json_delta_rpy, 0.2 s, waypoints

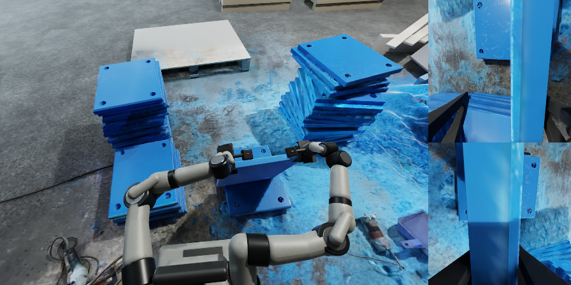R 439 -479 525, 27 29 -92, 95 7 30, 30. L 432 -166 558, 41 -26 -88, -91 -5 -41, 85. Camera -53 -66 1318, 62 -4 -78, -9 -100 -2

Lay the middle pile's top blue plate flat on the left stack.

{"right": {"position": {"x": -0.1, "y": -9.7, "z": 0.2}, "rotation": {"roll": 0.1, "pitch": -0.5, "yaw": -2.0}, "grip": 0.00}, "left": {"position": {"x": -2.9, "y": 0.1, "z": -4.0}, "rotation": {"roll": 0.2, "pitch": 1.0, "yaw": -0.1}, "grip": 0.95}}
